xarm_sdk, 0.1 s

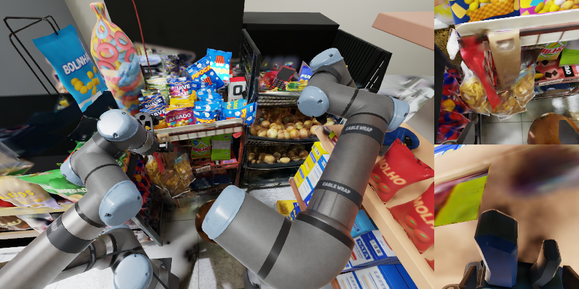R 313 -569 989, -27 -64 -72, 94 -33 -5, 88. L 372 178 878, 48 0 -88, 0 -100 0, 88. Camera -93 -39 1404, 68 -4 -73, -6 -100 -1
right.set_servo_cartesian([313.2, -568.6, 988.7, -175.8, 43.7, 73.5])
right.set_gripper_position(850)
left.set_servo_cartesian([372.3, 178.1, 877.8, -179.8, -28.5, -0.1])
left.set_gripper_position(850)

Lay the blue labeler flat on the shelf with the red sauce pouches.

right.set_servo_cartesian([320.1, -554.6, 1004.7, -175.6, 43.8, 73.6])
right.set_gripper_position(847)
